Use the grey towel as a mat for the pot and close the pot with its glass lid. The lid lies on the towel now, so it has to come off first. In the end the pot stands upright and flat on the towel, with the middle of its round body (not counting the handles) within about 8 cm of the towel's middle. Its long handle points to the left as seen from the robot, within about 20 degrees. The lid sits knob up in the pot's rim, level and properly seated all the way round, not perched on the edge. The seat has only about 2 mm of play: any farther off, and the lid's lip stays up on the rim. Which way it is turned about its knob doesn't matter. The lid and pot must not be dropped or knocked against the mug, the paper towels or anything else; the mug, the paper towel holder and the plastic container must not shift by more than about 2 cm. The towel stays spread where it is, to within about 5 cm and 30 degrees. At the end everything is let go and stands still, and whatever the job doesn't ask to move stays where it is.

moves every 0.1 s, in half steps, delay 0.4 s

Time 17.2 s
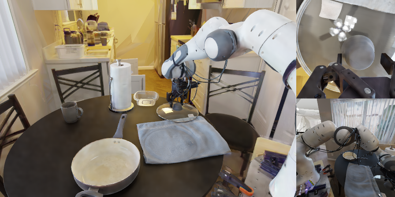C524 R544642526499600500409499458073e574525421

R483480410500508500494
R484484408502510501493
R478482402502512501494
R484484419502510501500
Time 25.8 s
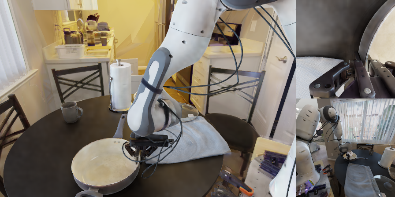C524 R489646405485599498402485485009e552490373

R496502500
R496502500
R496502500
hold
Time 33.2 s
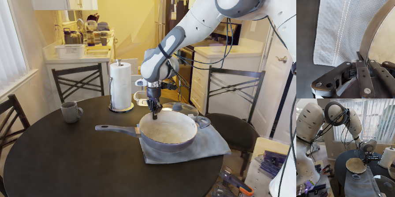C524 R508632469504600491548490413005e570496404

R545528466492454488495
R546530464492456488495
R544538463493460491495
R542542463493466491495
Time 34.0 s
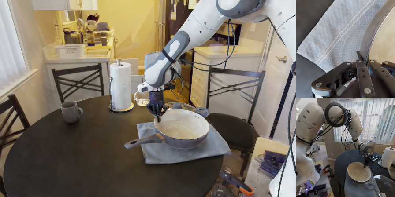C524 R513636469509599494583489446005e571497406

R526532471493492491495
R526526471493494491495
R525526473495496492495
R523526474495496490495
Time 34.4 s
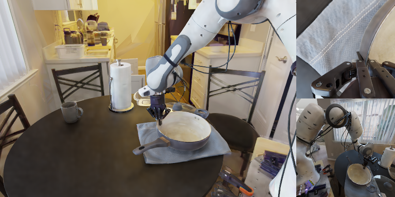C524 R515640469510599495587489452005e571499407

R523524474495496490495
R523524474495496490495
R522522476495498490495
R522522476495498490525
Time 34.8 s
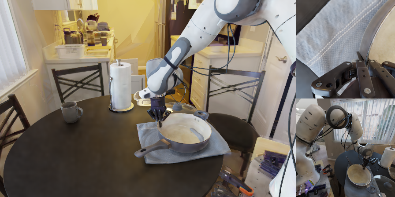C524 R515643468510599495588489453005e571500407

R522522476495498490525
R522522476495498492523
R523524473494498489514
R523524474495498492505
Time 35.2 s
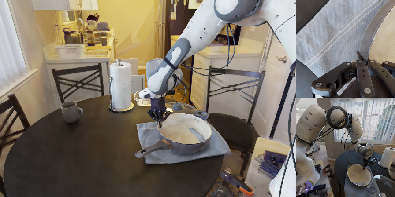C524 R515643468510599495588489454006e571500408

R514520480496500494500
R507516488
R504510495
R503508497
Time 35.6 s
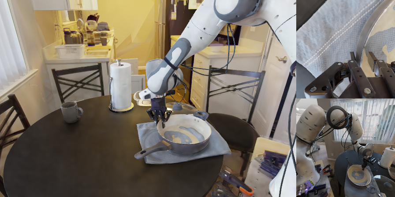C524 R516643467512599494588487455029e571500408

R504506500
R504504500
R504504501
R504502501
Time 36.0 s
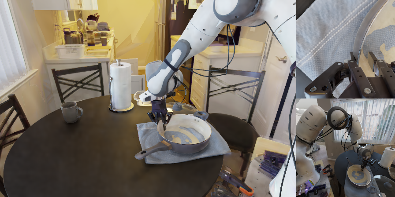C524 R517645465513599493588485455029e571501408

R504502501
R504502501
R504502501
R502502501
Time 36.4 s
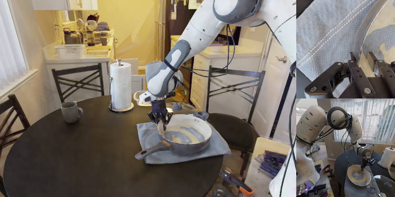C524 R518645465514599493588484455029e570501408

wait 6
R499486502
R497468503
R493434506
R488398508
R497388531501506503521
R507388550502512507521
R516402560503518510518
R522428571502520511533
R525448576502522511524
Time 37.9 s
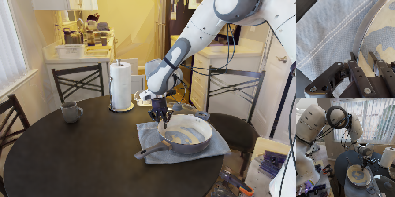C524 R519641467516598492587483454031e571499407

R521460579502522511523
R518468582502522511526
R513474584503524514517
R511480588503524514509
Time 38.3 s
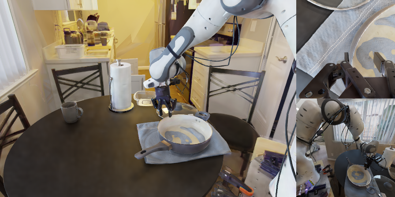C524 R524631476514599494583485446055e575495406

R511484590503524514500
R511484594504526512500
R509484593504526512500
R509484595504526512500
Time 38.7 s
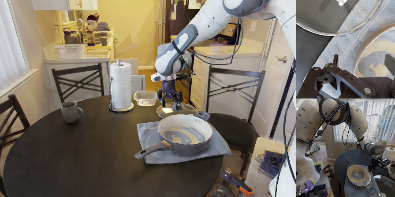C524 R532628488511599494576488436085e579496409

R508484597506526513500
R507484595506524513500
R496484571504518512500
R492484561502516511500
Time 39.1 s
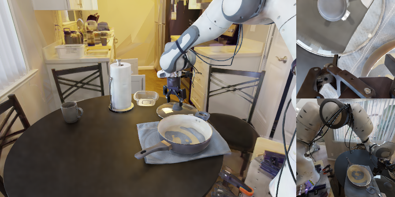C524 R539628501508600496568491427085e581501413

R487484555502514511500
R488482553503514510500
R487480551503512510500
R487480544503512510500
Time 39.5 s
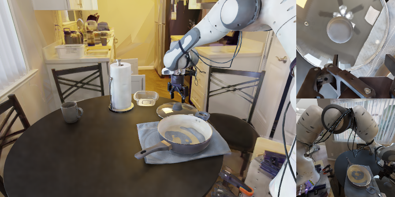C524 R544628512506600498559495420085e583506417

R483480539503510510500
R483480534503508510500
R483478532502508511500
R483478532502508511500
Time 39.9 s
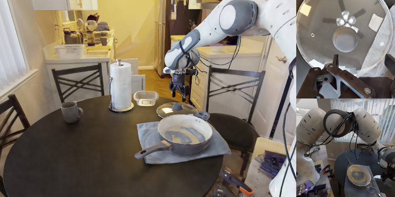C524 R546629518505600498555496416085e583509419

R486478531500508511500
R484478526501506509500
R479478522501504509500
R476478517501502509500
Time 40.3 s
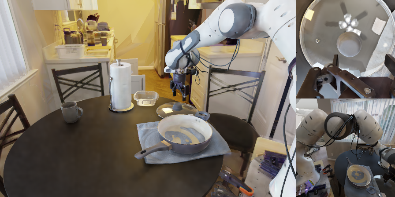C524 R547629521504600499552497414085e584512420

R475478514501502509500
R476478512501502509500
R476478512501502509500
R477480509501500509500
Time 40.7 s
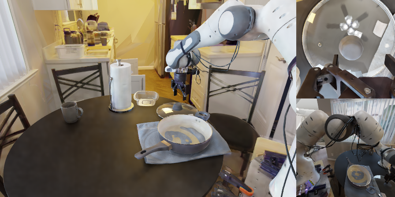C524 R548629523504600499550497414085e584513421

R483488506500500506500
R491494501
hold
hold
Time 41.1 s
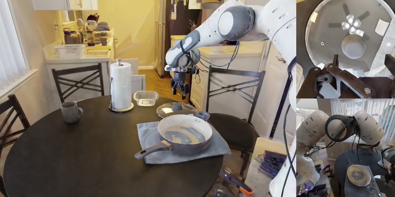C524 R547627524502600500549499413085e584513421

hold
hold
hold
hold
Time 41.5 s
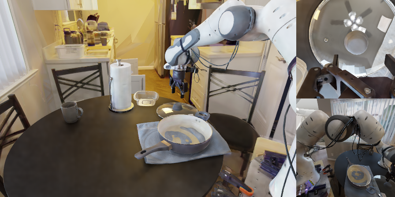C524 R545626525500600500549500413085e584513421

hold
hold
hold
R501518503
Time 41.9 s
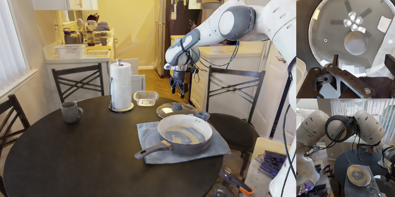C524 R545626525500600499549500413085e584514422

R503536503
R504562506
R505580510
R502580516
R500574517
R498556516
R498542516
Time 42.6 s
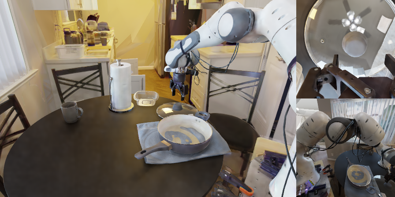C524 R546631524500600498549498413085e584516422

R498528516506500500500
R498520516506500500500
R499512515506500500490
R499508515504500500490
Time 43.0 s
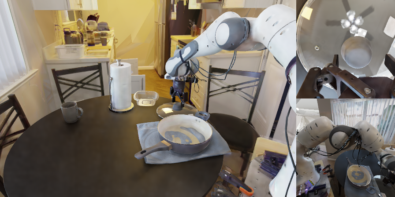C524 R546642523500600497549498413085e584523425

R499506513504500500482
R499506513504500500491
R500504511504500500460
R501504509504500500460
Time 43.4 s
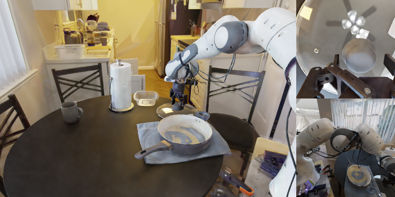C524 R546645524500600498549498413079e584525425

R501504509504500500460
R501504509503500499460
R501504509503500499460
R501504509503500499460
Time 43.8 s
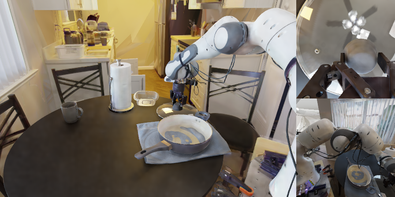C524 R546645524499600498549499413059e584526425

R501504509
R501504509
R502504507
R502504507
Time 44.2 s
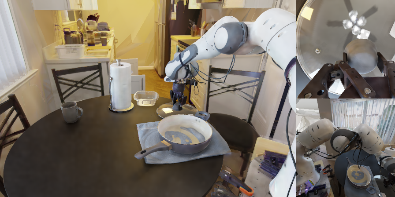C524 R546645525499600498549499413056e584526425

R500502504
hold
R500488500
R500474500
R500448500
R500422500
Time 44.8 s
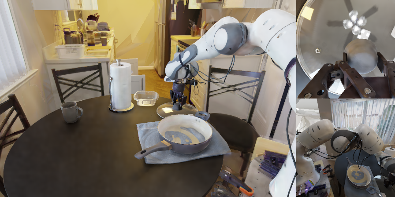C524 R546645525500600499549499413056e583526425

R501408496
R499396491
R501408485
R503424475
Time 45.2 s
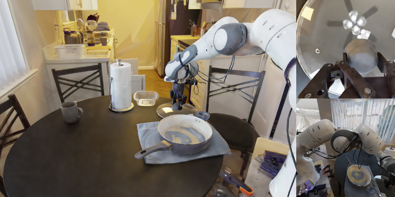C524 R546645526500600500549500413056e583526425

R505440470493500497490
R506450468493500497490
R507454466493500497490
R506452468493500497490
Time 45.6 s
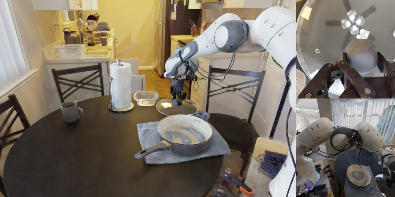C524 R545639529499600503549503413056e583524425

R506452472494500498490
R503454482
R502462490
R500474496
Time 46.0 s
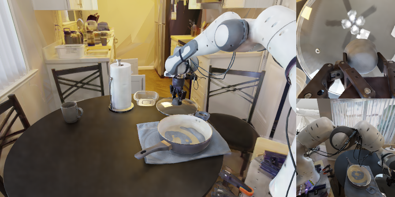C524 R545638528499600502549502413056e584523424

R498488499
hold
R497506503
R496508505
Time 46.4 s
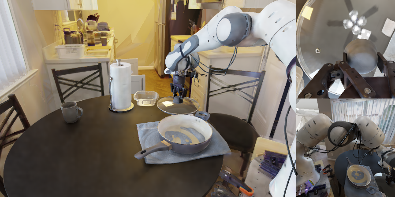C524 R546633525500600499550499413056e584518423

R497506507
R496504509
R496504509
R496504509
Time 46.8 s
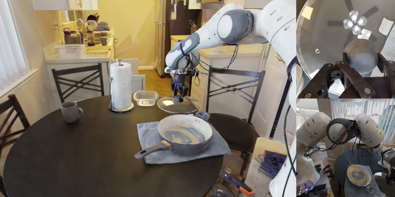C524 R547631524501600499550499413056e584516422

R496504509
R496504509
R497504507
R497504507
R498502506
R499502504
R500500504
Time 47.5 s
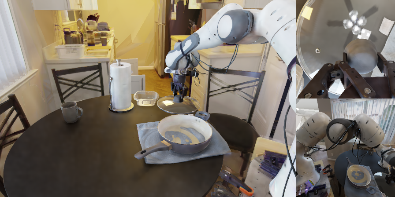C524 R546631525500600500549499413056e584516423

hold
hold
hold
hold
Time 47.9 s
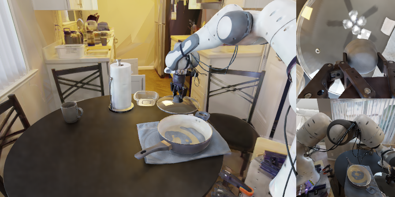C524 R546632525500600500549500413056e584517423

R501480496
R500462494
R500424483
R502390467
R503378424
R504382382
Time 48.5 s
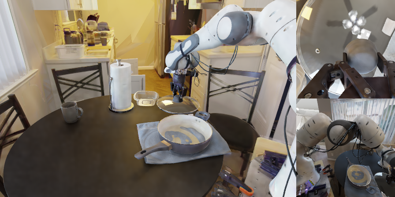C524 R546631526500600501549501413056e584517423

R510418384
R514452375
R516478373
R515492371
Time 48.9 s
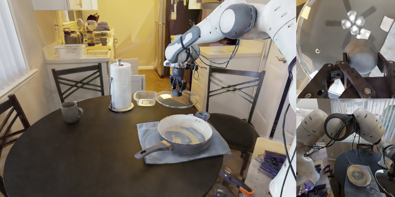C524 R544620526499600502549503413056e585510420

R516494391
R514490390
R515484388
R514482379
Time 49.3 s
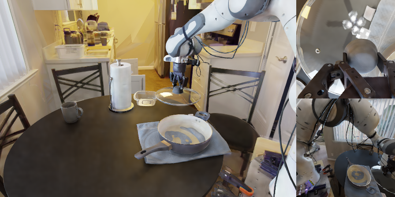C524 R543612512499600500550500413056e586497412

R514482396
R514482392
R514482390504500500490
R513484381
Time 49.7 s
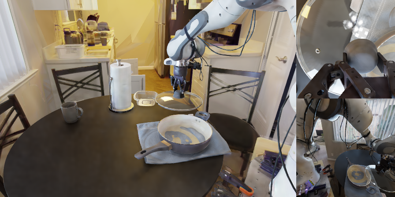C524 R543614500499600499550499413056e587490406

R515484399
R517482395
R517480393
R516482386
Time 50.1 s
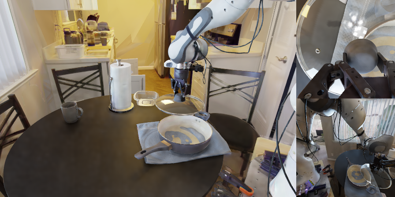C524 R542614488499600499550500413056e588483400

R516482403
R516482408
R516482418
R516484425
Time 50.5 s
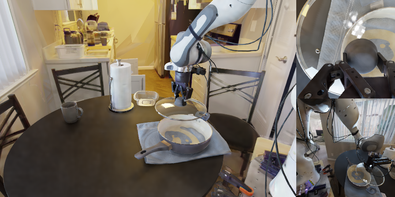C524 R541614475500600500550500414056e589478393

R516484431
R515484439
R515484454
R513484460
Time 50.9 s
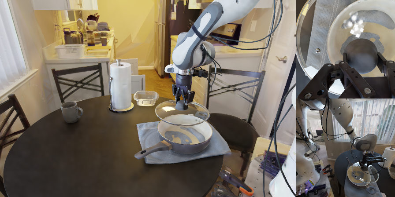C524 R541613465500600500551500414056e590474387

R512486462
R511486461
R511486459
R511486459
